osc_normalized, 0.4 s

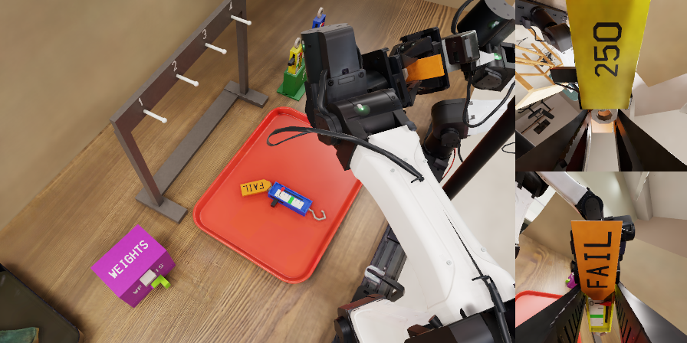R 148 -65 365, 39 89 22, 60 -43 67, 36. L 126 -62 384, -38 -90 -20, 62 -41 67, 29. Camera 110 415 794, 26 -44 -86, -86 -51 0

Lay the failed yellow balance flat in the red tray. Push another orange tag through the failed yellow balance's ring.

[-0.014, -0.038, -0.014, 0.000, 0.000, 0.000, 0.46, 0.003, -0.002, -0.001, 0.000, 0.000, 0.000, 0.60]
